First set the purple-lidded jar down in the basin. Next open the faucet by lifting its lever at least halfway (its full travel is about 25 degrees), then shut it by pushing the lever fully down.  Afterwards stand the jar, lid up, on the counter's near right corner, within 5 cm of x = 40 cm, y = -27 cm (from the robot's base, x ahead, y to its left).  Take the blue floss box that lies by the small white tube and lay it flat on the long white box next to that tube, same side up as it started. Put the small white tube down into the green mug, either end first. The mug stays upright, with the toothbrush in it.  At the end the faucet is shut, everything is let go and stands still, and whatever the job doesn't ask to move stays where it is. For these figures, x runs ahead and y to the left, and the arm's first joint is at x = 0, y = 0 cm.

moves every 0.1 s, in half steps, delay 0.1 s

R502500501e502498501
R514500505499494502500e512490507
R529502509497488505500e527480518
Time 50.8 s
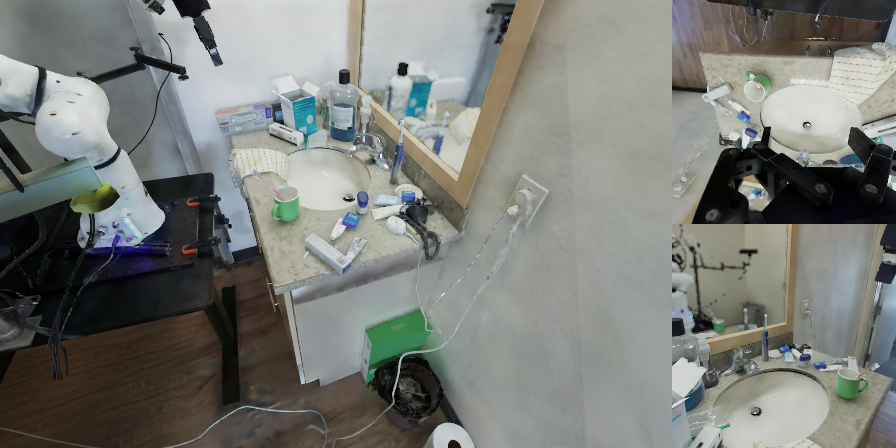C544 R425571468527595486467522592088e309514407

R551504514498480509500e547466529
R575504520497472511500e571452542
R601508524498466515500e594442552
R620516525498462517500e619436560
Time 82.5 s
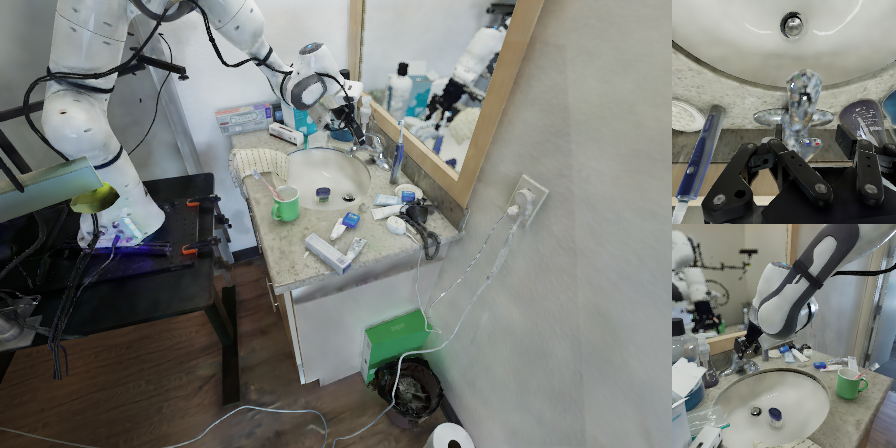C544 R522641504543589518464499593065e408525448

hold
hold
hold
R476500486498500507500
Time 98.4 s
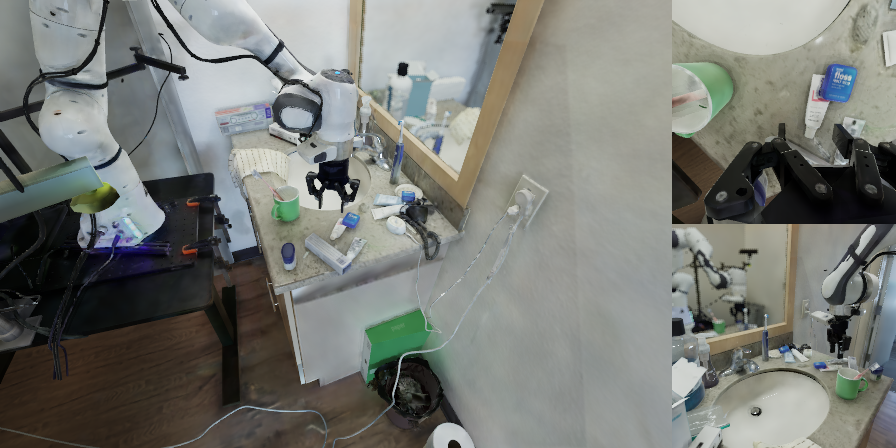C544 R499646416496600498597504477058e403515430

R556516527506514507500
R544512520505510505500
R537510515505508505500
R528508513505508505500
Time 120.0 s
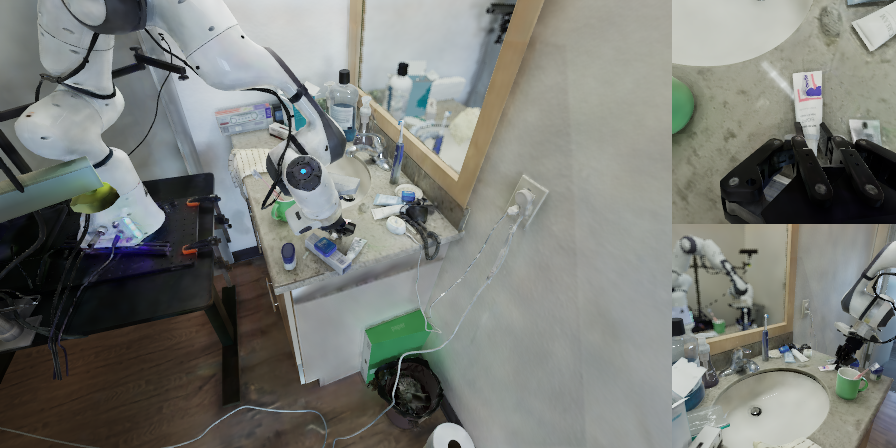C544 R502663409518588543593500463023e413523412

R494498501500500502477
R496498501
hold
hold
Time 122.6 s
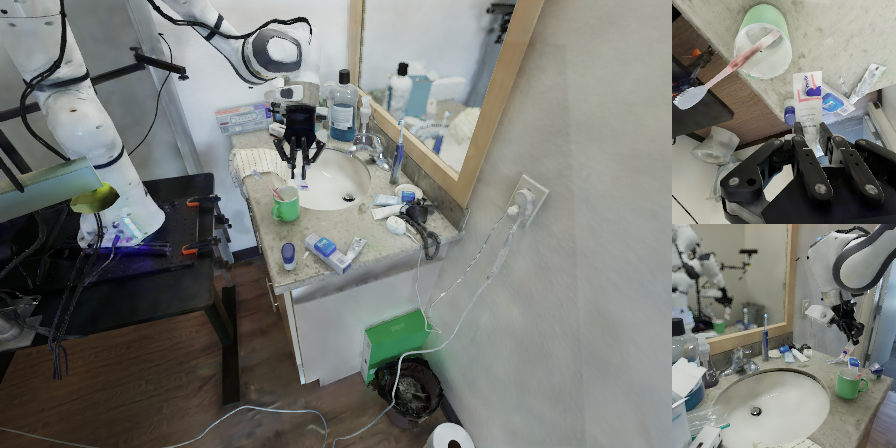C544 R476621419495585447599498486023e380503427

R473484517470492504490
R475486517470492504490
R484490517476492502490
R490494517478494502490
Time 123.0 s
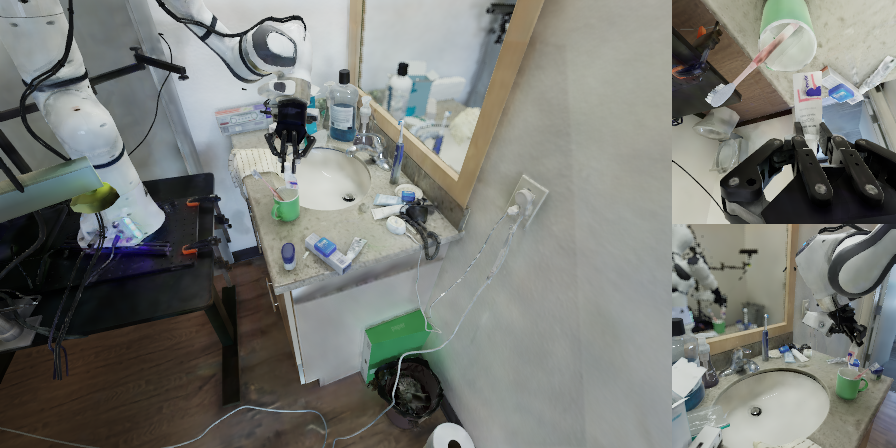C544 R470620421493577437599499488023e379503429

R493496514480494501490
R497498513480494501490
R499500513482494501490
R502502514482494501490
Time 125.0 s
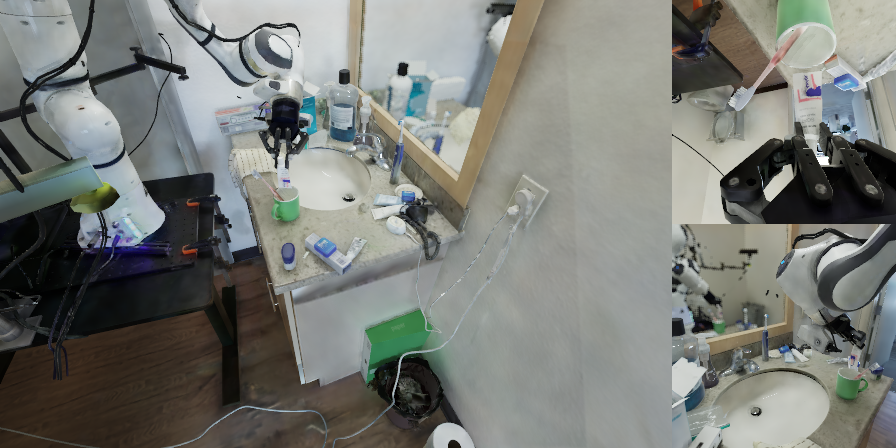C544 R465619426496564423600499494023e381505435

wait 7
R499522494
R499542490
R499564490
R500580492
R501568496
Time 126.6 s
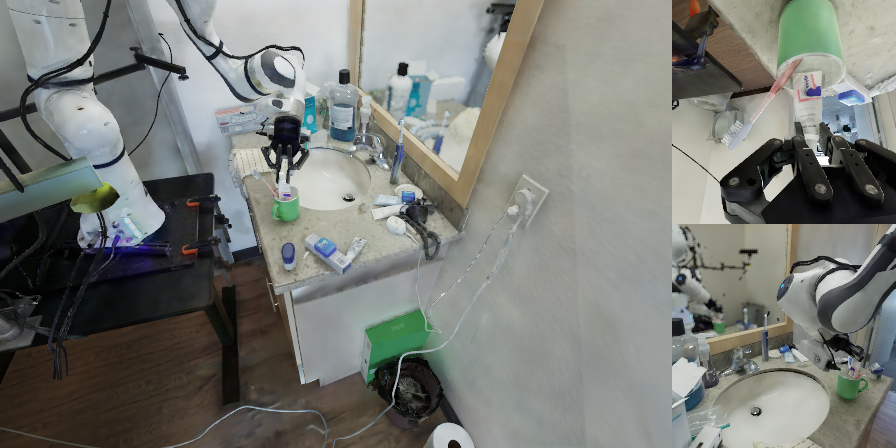C544 R465631424495562422600501494023e387508440

R500542502
R500536502505502497490
R500534502505502497490
R501534504505502497490
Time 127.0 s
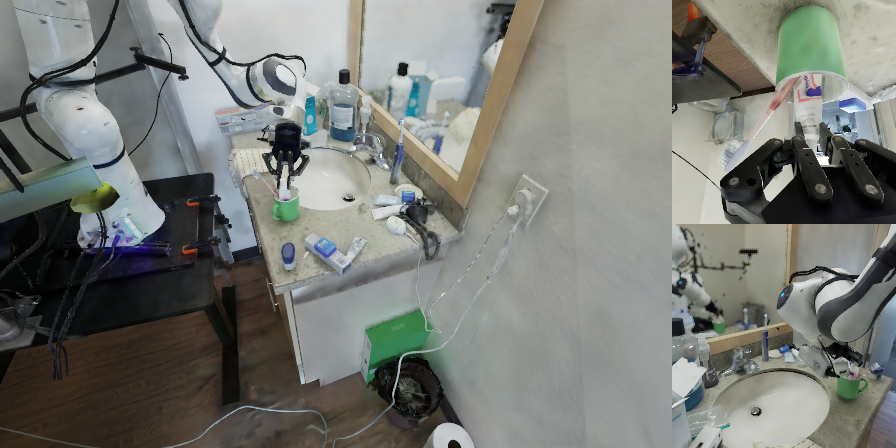C544 R465635424495562422600501494023e389510443

R501534504505502497490
R501534504505502497490
R501528504505502497490
R500522506
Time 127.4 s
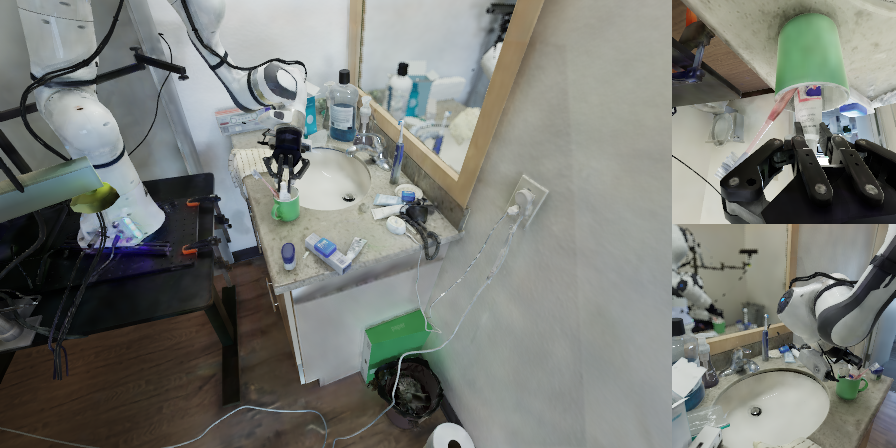C544 R465638424495562422600501494023e390511444

R500518506505502497490
R501514506505500497490
R501514506505500497490
R501514506505500497490
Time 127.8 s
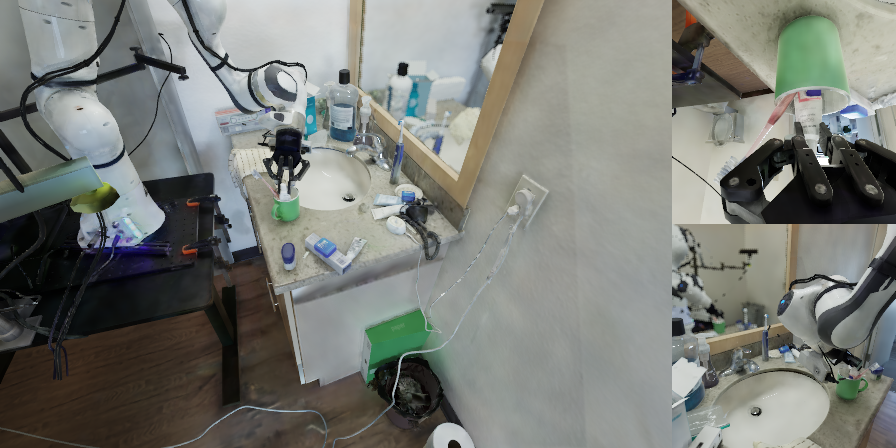C544 R465639424495562422600501494023e391511444

R499512504
R497510503
R496506501
R496502501
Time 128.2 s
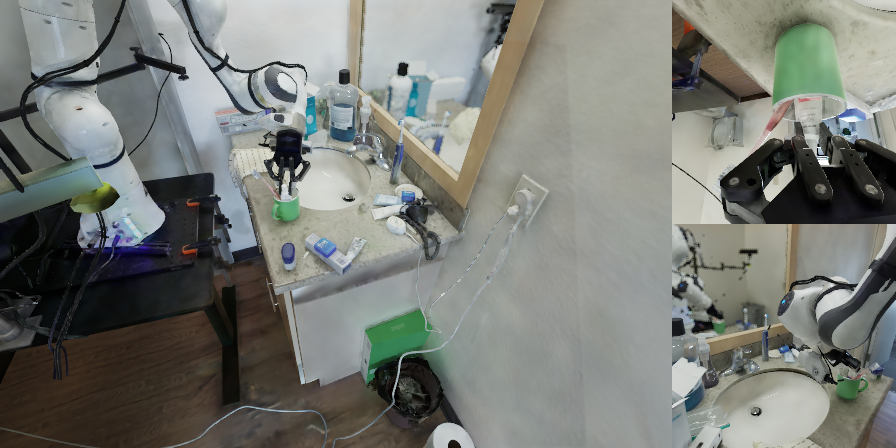C544 R465640425496564423600500494023e391511444

hold
hold
hold
R500498498500500500514
R500498498500500500510
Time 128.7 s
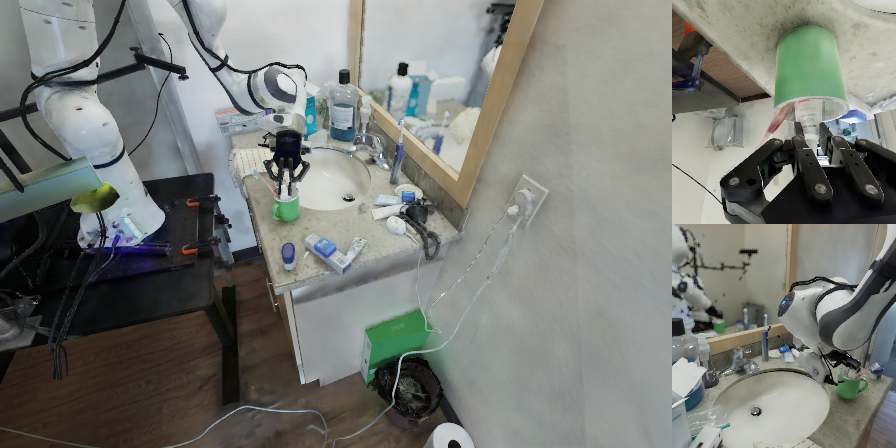C544 R465641425496564423600500494023e391511444

R500498498500500500510
hold
hold
hold
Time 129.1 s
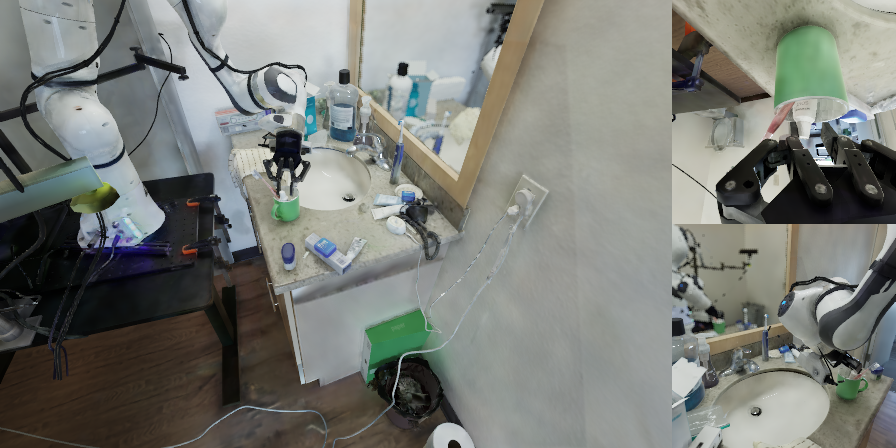C544 R465641425495564423600500494033e391511444

hold
R501476506
R504454509
R509422520
R512394530
R517380541
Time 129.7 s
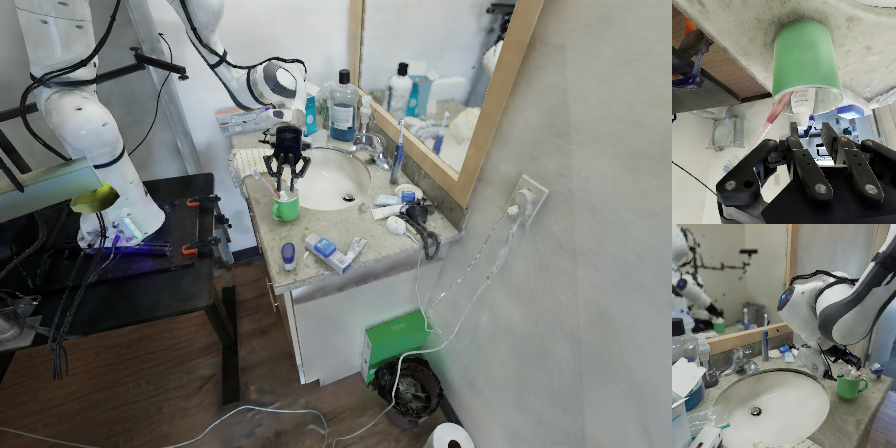C544 R466636426496564424600498493033e389510442

R516376547
R511394545500500506500
R505416542500502508500
R497448530501502510500
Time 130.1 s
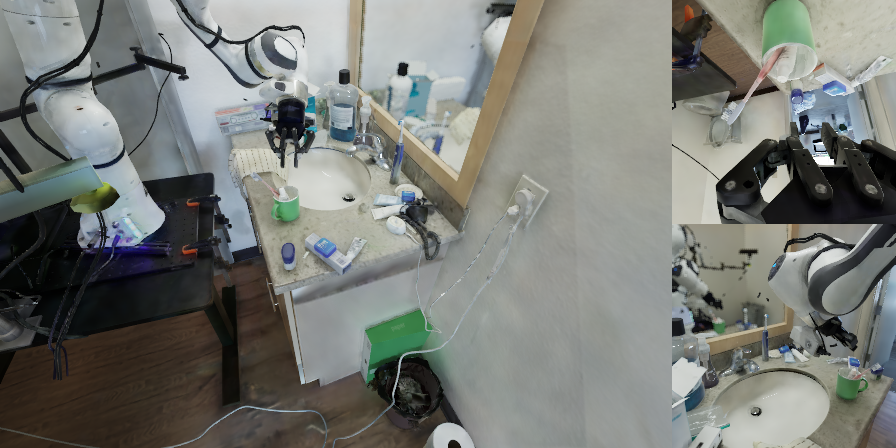C544 R470619431498564423600496494033e384506438

R493474522501502510500
R491488515501502510500
R491494513501502510500
R491494513500502508500
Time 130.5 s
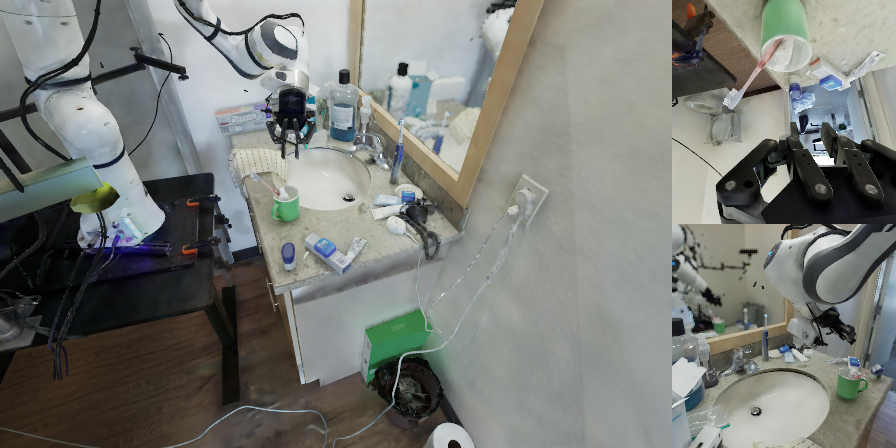C544 R470615432498564423600496494033e383506437

R491494513500502508500
R495494512500502506500
R498496509
hold
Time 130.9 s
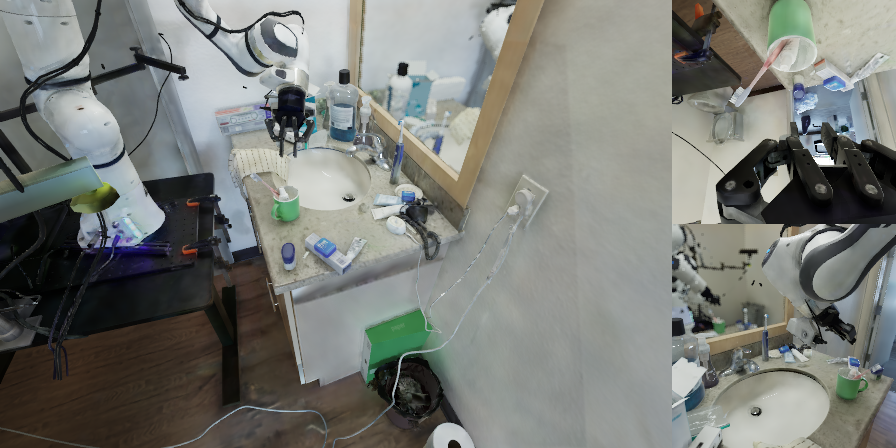C544 R469614434496564424600499494033e383506438

R504502499
R503504497
R503504497
hold
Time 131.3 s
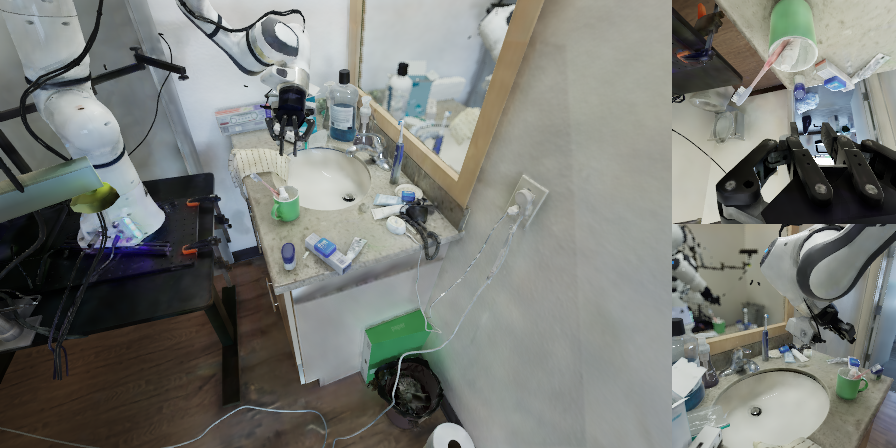C544 R469614434495564423600500493033e383506438

hold
hold
hold
R500500500500500500540
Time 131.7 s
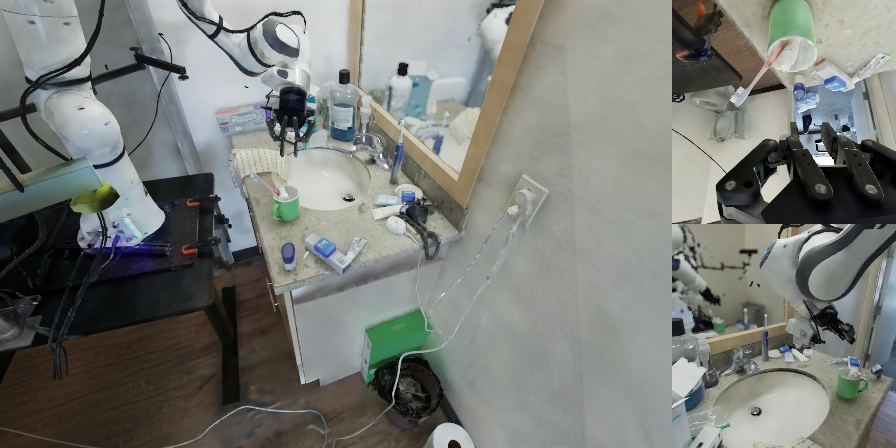C544 R469614434495564423600500493033e383506439

R500500500500500500540
R500500500500500500540
R498500500500500500540
R498500500500500500535
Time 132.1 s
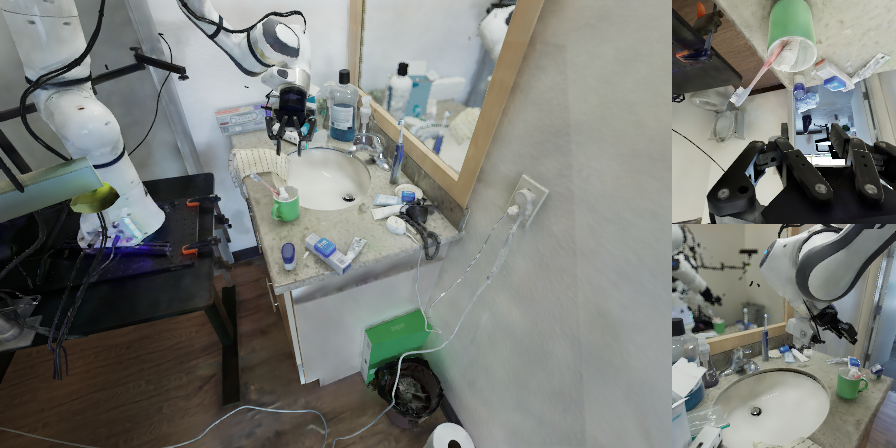C544 R469614434495564423600500493057e383506439

R498500500500500500527
R500500500500500500518
R500500498500500500509
hold
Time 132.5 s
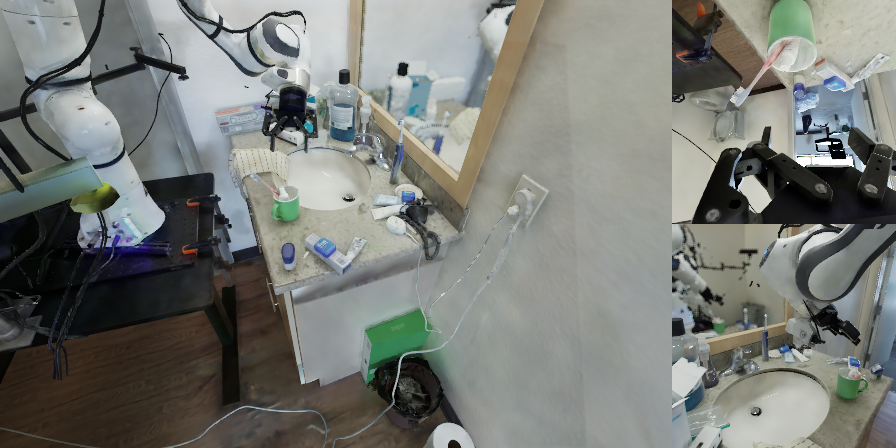C544 R469614434495564423600500493088e383506439

hold
hold
hold
hold
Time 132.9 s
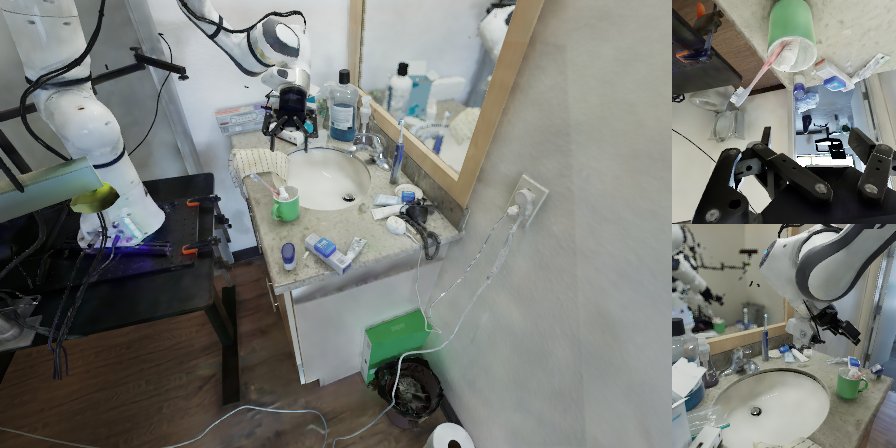C544 R469614434495564423600500493088e383506439

hold
hold
hold
hold
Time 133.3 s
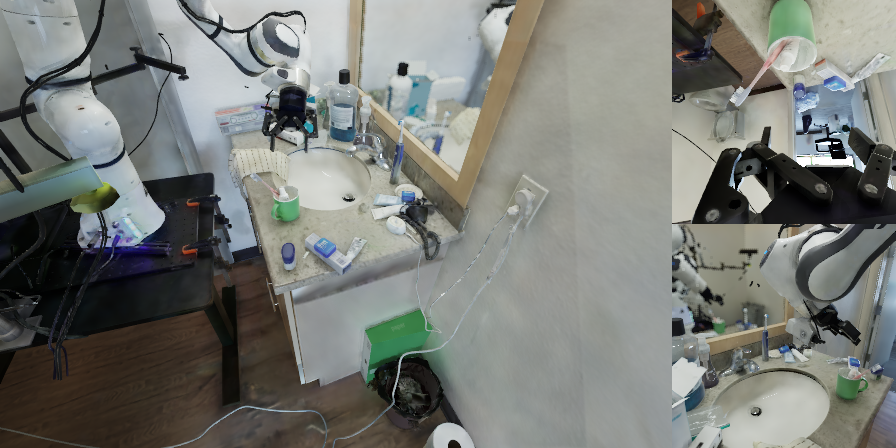C544 R469614434495564423600500493088e383506439

hold
hold
hold
hold
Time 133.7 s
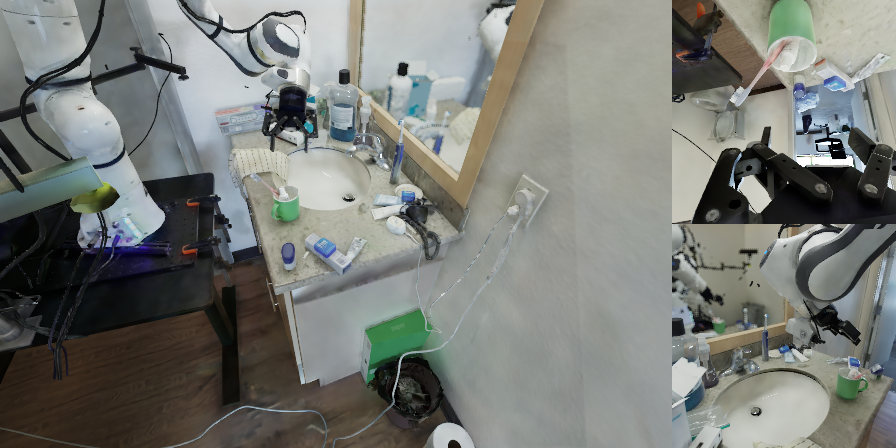C544 R469614434495564423600500493088e383506439

done
